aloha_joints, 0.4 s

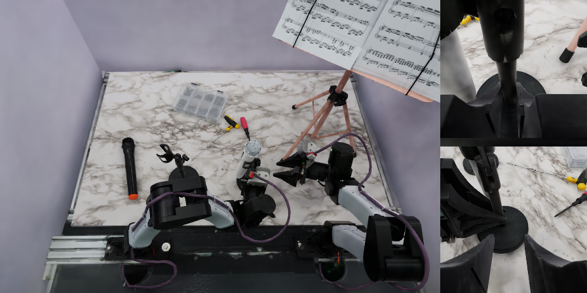R joints -1 63 16 17 -69 -29, 227 -155 118, 32 93 -17, 94 -33 -1, 40. L joints -79 119 51 46 -68 -20, 232 -79 66, 98 -16 -13, -17 -99 -1, 15. Camera -169 47 963, 50 -1 -87, -1 -100 0
[-1.384, 2.071, 0.887, 0.808, -1.194, -0.342, 0.17, -0.023, 1.098, 0.278, 0.289, -1.212, -0.501, 0.44]

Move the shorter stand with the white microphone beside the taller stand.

[-1.396, 2.058, 0.915, 0.841, -1.218, -0.346, 0.34, -0.023, 1.098, 0.278, 0.289, -1.212, -0.501, 0.44]
